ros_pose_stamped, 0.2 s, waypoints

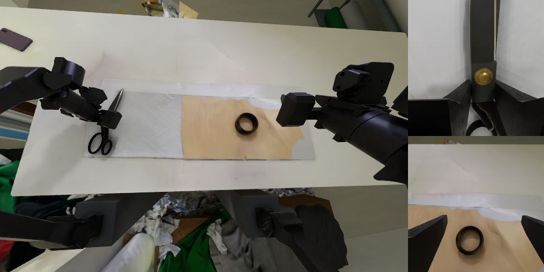R 347 -302 273, 75 3 -66, 3 -100 -2, 86. L 374 312 18, -4 -1 -100, -29 -96 2, 20. Camera 193 -45 539, 23 -7 -97, -2 -100 7
right_pose: {position: {x: 0.3469, y: -0.3023, z: 0.2735}, orientation: {x: -0.912, y: -0.007, z: -0.410, w: 0.014}}
right_gripper: {position: 0.0859}
left_pose: {position: {x: 0.3741, y: 0.3117, z: 0.0182}, orientation: {x: 0.989, y: -0.149, z: -0.019, w: 0.007}}
left_gripper: {position: 0.0199}

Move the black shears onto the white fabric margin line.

right_pose: {position: {x: 0.3469, y: -0.3022, z: 0.2735}, orientation: {x: -0.912, y: -0.008, z: -0.410, w: 0.014}}
left_pose: {position: {x: 0.3738, y: 0.3116, z: 0.0185}, orientation: {x: 0.989, y: -0.149, z: -0.019, w: 0.007}}
left_gripper: {position: 0.0407}
